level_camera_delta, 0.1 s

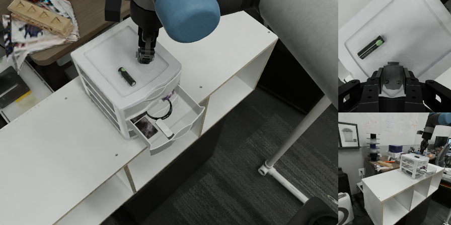R -47 563 432, -14 99 -1, 0 1 100, 26. Camera 785, 1 89 45, 100 -1 0

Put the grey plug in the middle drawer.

R500495499501500500474
